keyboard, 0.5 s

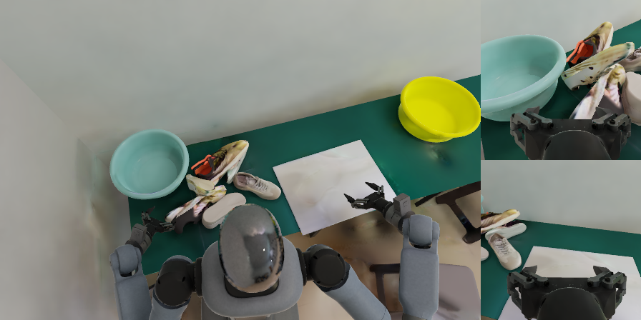R 440 1062 427, -37 59 72, 89 0 46, 103. L -342 1188 375, 23 60 77, 93 9 -36, 103. Camera 1331, -1 89 46, 100 2 0

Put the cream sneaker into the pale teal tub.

L> d6 r43 w24 e16 j8
